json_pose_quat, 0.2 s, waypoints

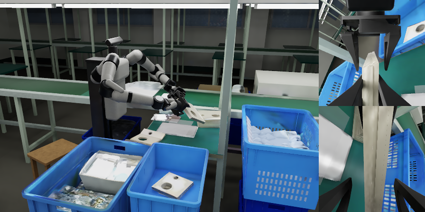R 512 -81 198, 36 78 -50, 64 18 75, 56. L 464 -30 229, 49 -84 -23, -63 -16 -76, 16. Camera 898 -1663 812, -31 89 -34, 94 33 0
{"right": {"position": [0.512, -0.081, 0.198], "rotation": [0.023, -0.400, -0.769, -0.498], "gripper": 0.056}, "left": {"position": [0.464, -0.030, 0.229], "rotation": [0.045, 0.444, -0.647, 0.618], "gripper": 0.016}}

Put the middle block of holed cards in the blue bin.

{"right": {"position": [0.517, -0.082, 0.195], "rotation": [0.016, -0.403, -0.769, -0.497], "gripper": 0.013}, "left": {"position": [0.460, -0.036, 0.230], "rotation": [0.055, 0.443, -0.645, 0.621], "gripper": 0.000}}
